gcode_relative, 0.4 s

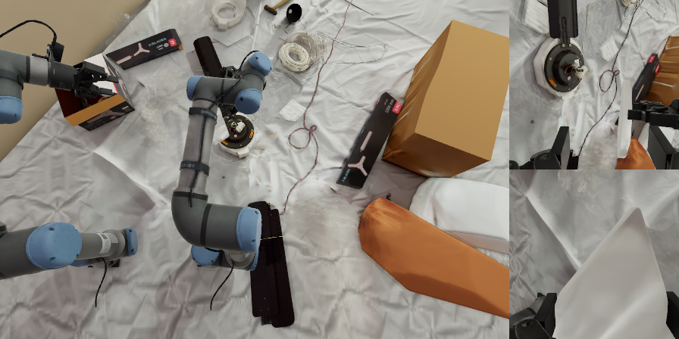R 501 -286 390, -12 61 -79, 10 -78 -62, 79. L 515 17 556, 21 -71 -67, 20 -64 74, 60. Camera -15 -449 1318, 30 0 -95, -1 -100 0

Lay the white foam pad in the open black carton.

T1 G91 G1 X8.6 Y19.4 Z12.4 A1.3 B-1.0 C3.4 S38.3
T2 G91 G1 X-10.7 Y-16.4 Z12.2 A-0.9 B-0.6 C-1.1 S59.9
